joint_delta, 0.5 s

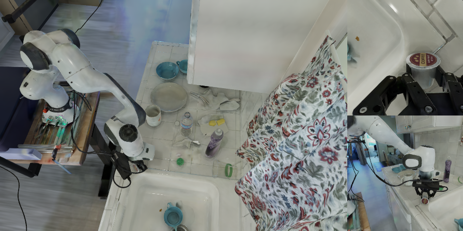R joints -13 24 -24 -112 13 134 -83, 498 -357 226, 0 0 -100, -64 77 0, 41. Camera 683 -743 1308, -2 53 -84, 100 4 0

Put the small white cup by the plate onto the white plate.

R504488497495491493506460
